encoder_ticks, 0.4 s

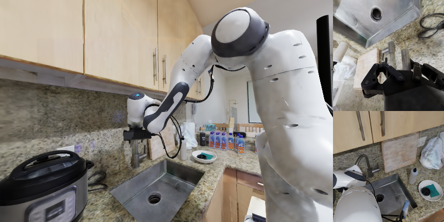R joints 18 5 -10 -124 -55 154 84, 661 61 405, 56 -31 -77, 48 88 1, 70. Camera 39 401 590, 70 -71 1, -71 -70 -2
2249,2103,1937,635,1422,3802,3002,70

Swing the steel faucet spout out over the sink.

2195,2019,1887,521,1459,3892,2852,70
